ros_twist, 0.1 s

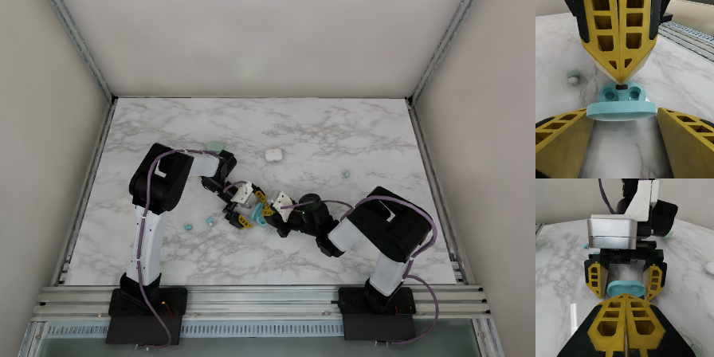R 245 -4 54, 42 82 -39, 89 -46 1, 0. L 254 20 12, -46 -76 -46, -86 51 0, 76. Camera -164 1 956, 50 -1 -86, -1 -100 1

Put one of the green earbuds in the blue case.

right_twist: {linear: {x: 0.001, y: 0.005, z: 0.004}, angular: {x: 0.01, y: -0.05, z: 0.05}}
right_gripper: {position: 0.000}
left_twist: {linear: {x: 0.028, y: 0.043, z: 0.029}, angular: {x: 0.01, y: -0.02, z: -0.02}}
left_gripper: {position: 0.077}
